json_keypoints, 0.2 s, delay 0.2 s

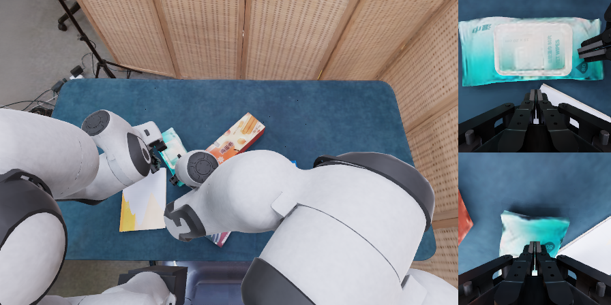R 393 172 58, 27 31 -91, -75 66 0, 1. L 416 267 62, 9 -13 -99, -83 -56 0, 1. Camera 137 11 862, 38 1 -93, 4 -100 1
{"right": {"points": [360.4, 135.0, 167.1, 400.5, 165.1, 57.5, 384.5, 179.1, 57.6]}, "left": {"points": [405.8, 282.8, 180.7, 407.3, 260.7, 62.3, 424.9, 272.6, 62.2]}}

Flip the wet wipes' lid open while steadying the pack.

{"right": {"points": [361.8, 134.1, 156.2, 401.5, 164.8, 46.7, 386.4, 177.9, 46.7]}, "left": {"points": [409.2, 283.1, 176.2, 412.0, 260.2, 58.0, 428.8, 271.6, 57.9]}}
